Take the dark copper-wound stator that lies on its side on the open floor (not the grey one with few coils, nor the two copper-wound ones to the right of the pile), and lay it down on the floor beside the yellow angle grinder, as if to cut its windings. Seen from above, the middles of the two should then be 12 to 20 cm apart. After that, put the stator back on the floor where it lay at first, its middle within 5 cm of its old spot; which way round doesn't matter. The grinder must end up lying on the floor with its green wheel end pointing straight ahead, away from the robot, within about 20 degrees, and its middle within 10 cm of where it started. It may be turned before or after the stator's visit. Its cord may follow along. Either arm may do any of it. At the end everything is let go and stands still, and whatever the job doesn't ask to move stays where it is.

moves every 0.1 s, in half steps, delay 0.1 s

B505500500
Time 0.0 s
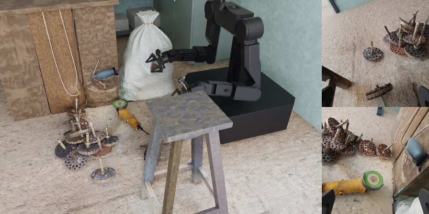C535 R477732704410535472462472588099e584729758 L512731594411535471481529594099e632729610

B510500503
B515500504
B519500505
B520500506
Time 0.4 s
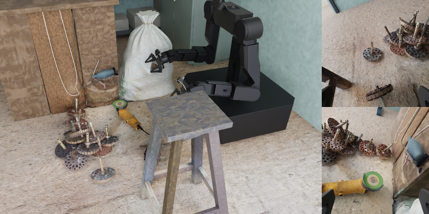C535 R475732703410535472462472588100e583729758 L511731594411535471481529594099e630729610

B520500506
B520500506
B520500506
B520500506
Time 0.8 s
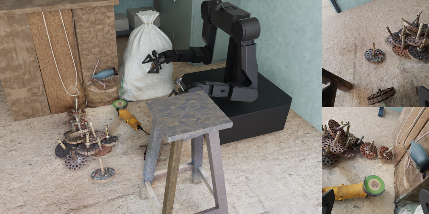C535 R470732700411535471461472588100e577729756 L507731591411535470480529594099e626729608

B520501507
B520501507
B520501507
B520501506
